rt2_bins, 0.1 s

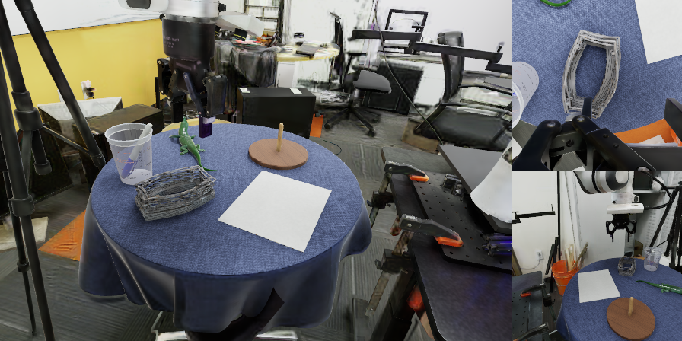R 607 111 173, 3 1 -100, -86 51 -2, 72. Camera 413 556 378, 15 -84 -52, -98 -21 6

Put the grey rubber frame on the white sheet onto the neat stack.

0 127 128 131 128 128 128 1
